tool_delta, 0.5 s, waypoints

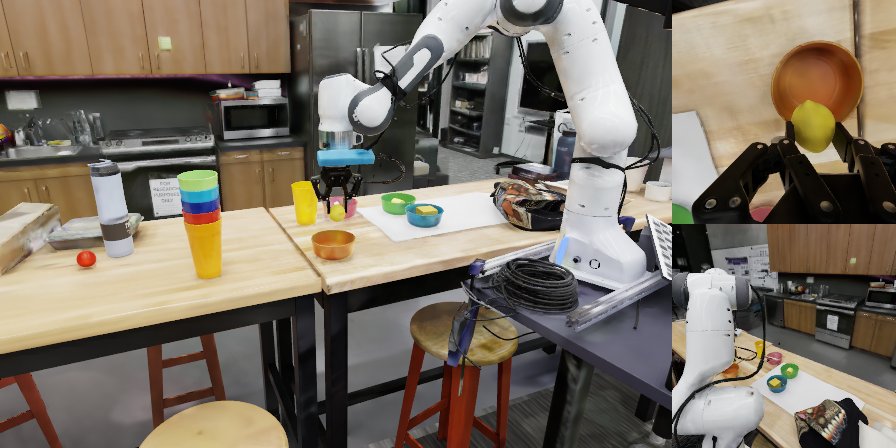R -2 389 1146, 0 100 -1, -98 0 -18, 42. Camera 510, 0 35 94, 100 1 0

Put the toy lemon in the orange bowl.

R521512544501500499460
